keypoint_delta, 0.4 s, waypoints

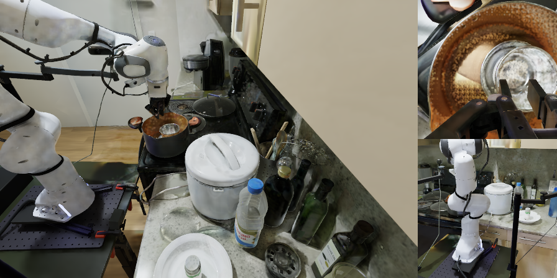R -231 445 793, -15 95 26, 57 -13 81, 23. Camera 639, 0 59 80, 100 0 0

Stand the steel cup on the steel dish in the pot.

R505489498499502489506503496
